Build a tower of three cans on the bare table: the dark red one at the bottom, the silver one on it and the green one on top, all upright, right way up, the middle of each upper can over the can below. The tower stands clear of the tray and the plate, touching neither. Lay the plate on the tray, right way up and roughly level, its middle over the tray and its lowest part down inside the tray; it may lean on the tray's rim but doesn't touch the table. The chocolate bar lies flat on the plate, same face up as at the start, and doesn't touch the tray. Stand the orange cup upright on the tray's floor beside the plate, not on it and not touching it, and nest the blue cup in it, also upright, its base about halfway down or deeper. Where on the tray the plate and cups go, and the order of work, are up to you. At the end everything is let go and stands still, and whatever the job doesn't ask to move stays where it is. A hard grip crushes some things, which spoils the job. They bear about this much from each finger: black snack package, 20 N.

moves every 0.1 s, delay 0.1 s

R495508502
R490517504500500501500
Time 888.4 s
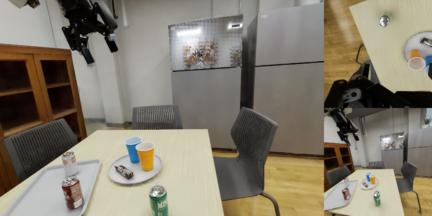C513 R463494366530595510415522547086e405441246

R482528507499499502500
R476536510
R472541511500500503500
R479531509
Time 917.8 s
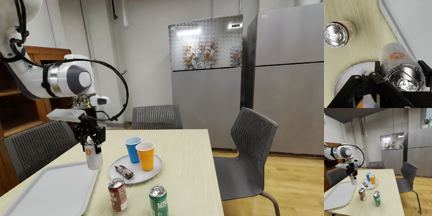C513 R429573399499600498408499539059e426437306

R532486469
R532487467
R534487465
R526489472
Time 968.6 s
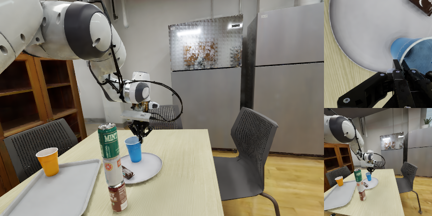C513 R466592456489599504404488525005e447477347

R497447494
R495455492
R494467490
R493481489498501502495
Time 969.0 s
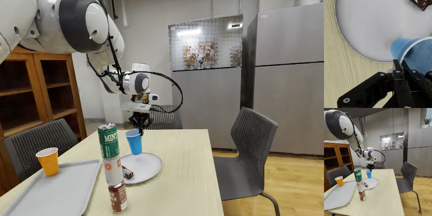C513 R467582457490599505404489525005e447474345

R492490489497501502495
R492493489497500502495
R492493489498500502495
R493492491
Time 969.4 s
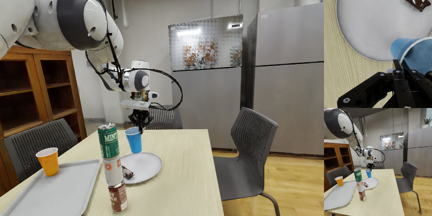C513 R467581457490599504404489525005e446473345

R494492492
R495494494
R496496496
R498499498
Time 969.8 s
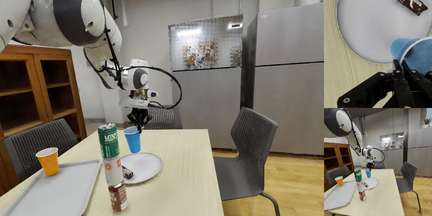C513 R465579455489599503404489525005e446471344

hold
hold
R501501502
R500501502
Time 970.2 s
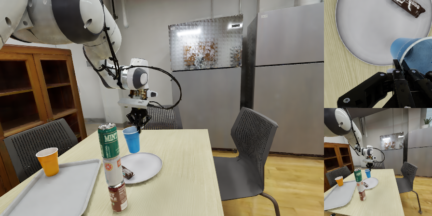C513 R465578454488599503404488526005e446470343

R500501503
R500501503
R500501503
R501501503
R501501503
R496495502
R491488501
R478482499
R467478496
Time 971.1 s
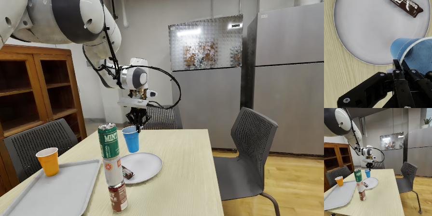C513 R463577455488599504404487525005e445469343

R463478492499500500495
R458480489
R457482486
R456484485497502499495
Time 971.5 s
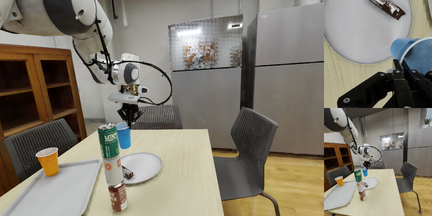C513 R452572455487599504404486524005e442466341

R468488487498502499495
R467489487498502499495
R465489487
R460488487
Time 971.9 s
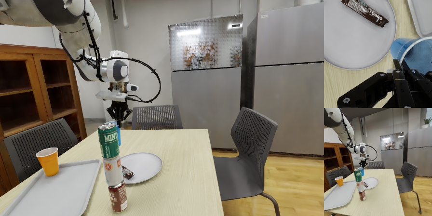C513 R439568453486599503404486524005e437461339

R468489489
R466489489
R465489489
R460489489
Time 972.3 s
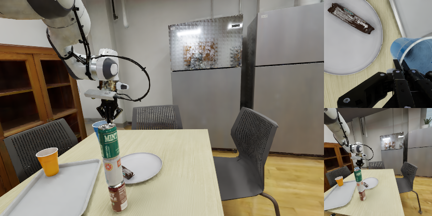C513 R428565451486599502404486524005e434458337

R469491491
R467490491499502499495
R465490490
R460489490
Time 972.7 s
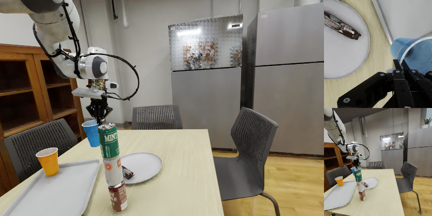C513 R417563449486599501404486524005e430456336

R469491491
R467490490
R466490490
R461489489499502499495
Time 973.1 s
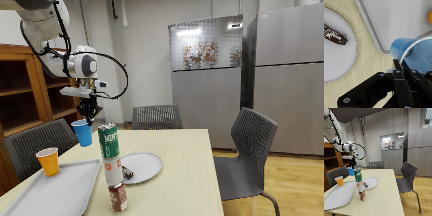C513 R405560447486599501404486524005e426455335

R470491491
R468491491
R467491490
R461490489498502499495
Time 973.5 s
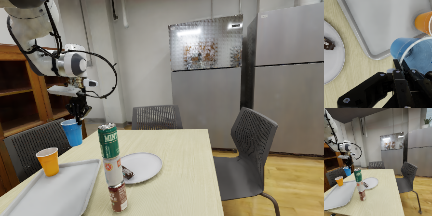C513 R395558446485599501404486524005e423454334

R470492491
R468492490498502498495
R467492490498502498495
R462492490498501498495
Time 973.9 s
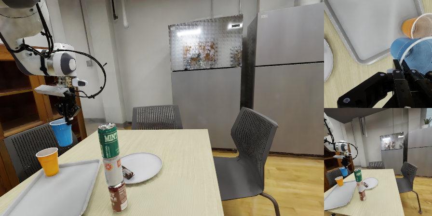C513 R382557444485599501404485525005e420453333

R471492492498501498495
R472494493498501498495
R475495495498502498495
R476496496498502498495
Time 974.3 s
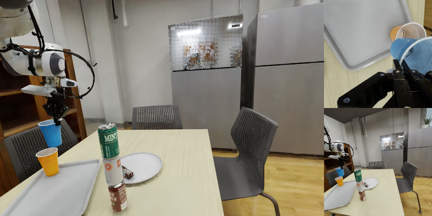C513 R372556442484599500404485525005e417453333

R479496498498501497495
R483500499498501497495
R487504501499501497495
R491507503499501497495
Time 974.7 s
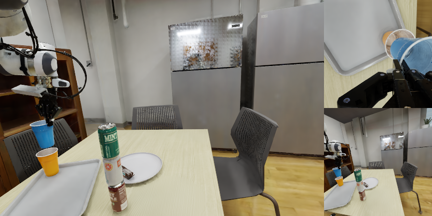C513 R365555440484599500404485525005e415453333

R493508504499501497495
R493508505
R495509506
R497509507
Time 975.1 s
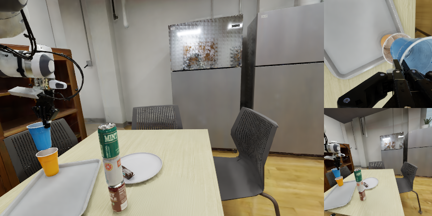C513 R362557438484599498404485525005e414454333

R499510509
R500508510
R500506510
R500504510
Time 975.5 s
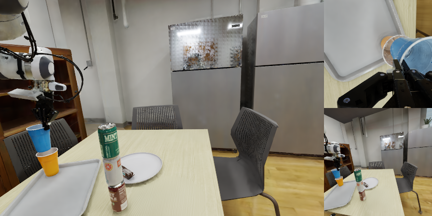C513 R362559438485599498404486525005e414454334

R500502510
R500502510
R500502510
R500502508
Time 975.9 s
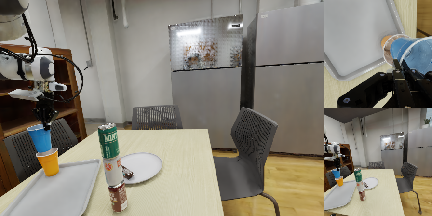C513 R362559439485599498404486525005e413455334

R499502506
R500501503
hold
R502500499
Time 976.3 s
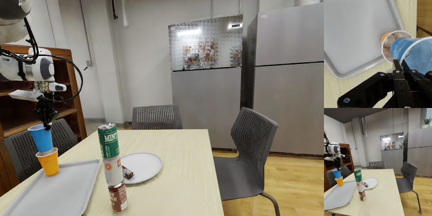C513 R361560441486599499404487526005e413456336

R502499499
R502499498
R501499498
R501499498
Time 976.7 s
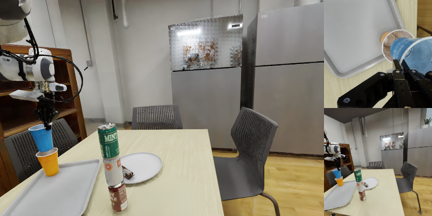C513 R362560441486599499404487526005e413456336

R501499497
R501499498
R501499498
R500508498
R499516499
R499530499
R499542500
R499549502
R499548502
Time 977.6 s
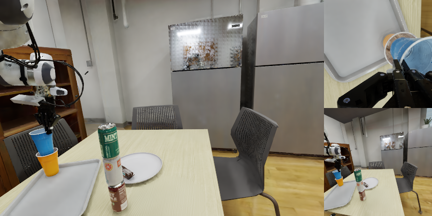C513 R362568440487599497404488526005e412459339

R499537502
R498530502
R498523502
R498520502
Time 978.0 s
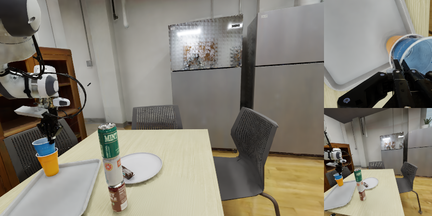C513 R362578440487599497404488526005e412463342

R499516502
R499515501
R499514501
R499514501
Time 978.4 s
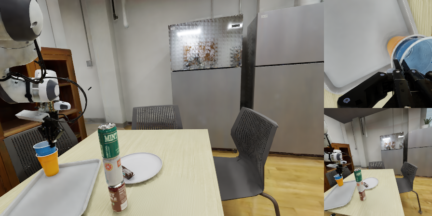C513 R362582440487599497404488526005e411465343

R499514501
R499513501
R499513501
R499510501
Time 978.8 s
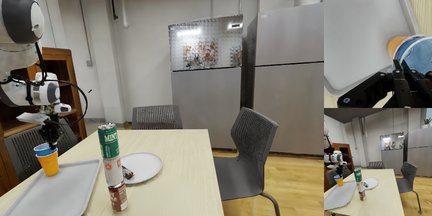C513 R362585440487599497404488526005e411466344

R499508501
R499505501
R499504501
R500503500
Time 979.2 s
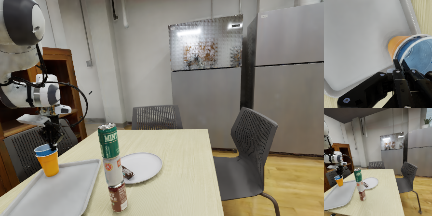C513 R362586441487599498404488526005e411466345

R500502500
hold
hold
hold
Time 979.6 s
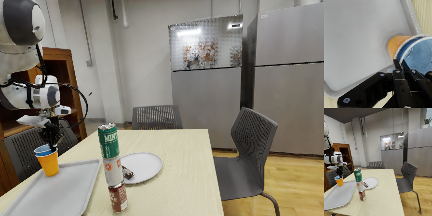C513 R361587441487599499404487526005e411466345

hold
R501499499500500500521
R501499499500500500521
R501499499500500500520
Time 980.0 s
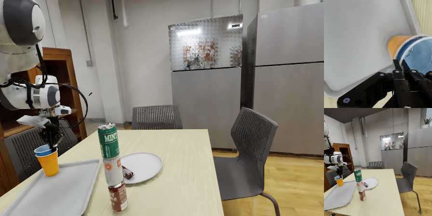C513 R361587441487599499404487526015e411466345

R501499499500500500510
hold
hold
hold
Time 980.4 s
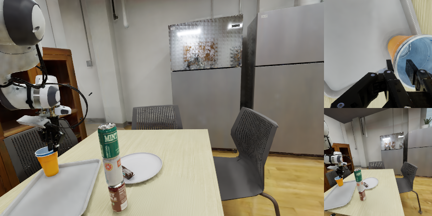C513 R362587441487599499404487526026e411466345

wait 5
R501490500
R502482500
R507472500
R511465498
R524472494498499502500
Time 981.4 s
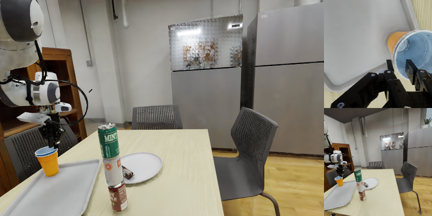C513 R363581443487599501404487526025e413463343

R535482492498499503500
R539492490498498504500
R541500490498498505500
R539504491498497506500
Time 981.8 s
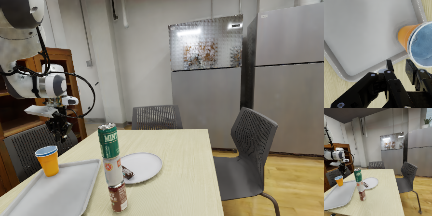C513 R376577442487599501405487527025e417459339

R538506493500497507500
R528504495500497506500
R528505496501497506500
R529505497501497507500
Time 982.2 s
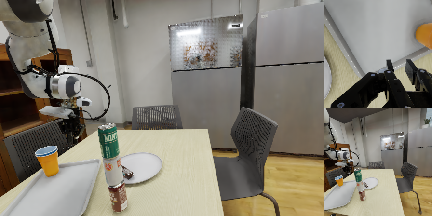C513 R388579440484599500405484526025e423458338

R534506497501497507500
R528505498501497507500
R529505499502497507500
R529506499502497507500
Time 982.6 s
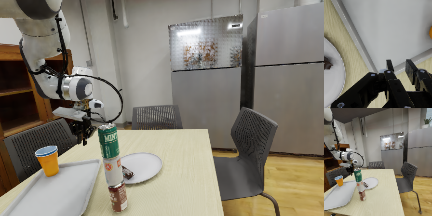C513 R400581439480598501405481525025e428457337

R533507499502497507500
R527506500502498507500
R528507501502498507496
R529508502502497508500
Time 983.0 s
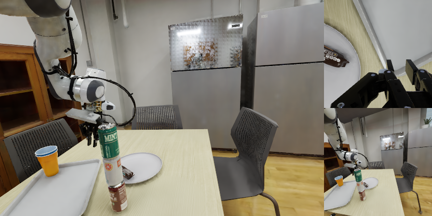C513 R413584438476597502406477523025e435458336

R533510503502497508500
R526510504502497507500
R527511505502497508500
R528512506502497508500
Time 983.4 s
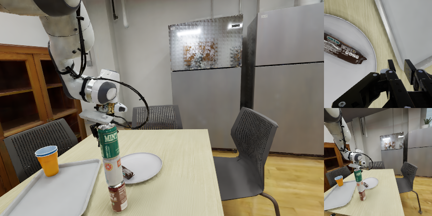C513 R424586436474596502406474522021e440458335

R532512506503497509500
R526510508502497508500
R528510509502497509500
R529511511502497509500
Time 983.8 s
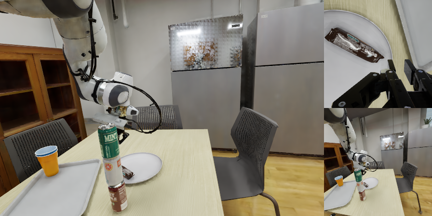C513 R435589435470595503407470520021e445460335

R533511511502497510500
R527510512502497509500
R529510512502497510500
R530510513502497510500
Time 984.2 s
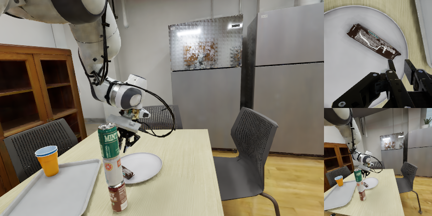C513 R448592434466594504408466519021e452463335

R534511513502497510500
R528509513502497509500
R530510513503497509500
R532511513503497510500
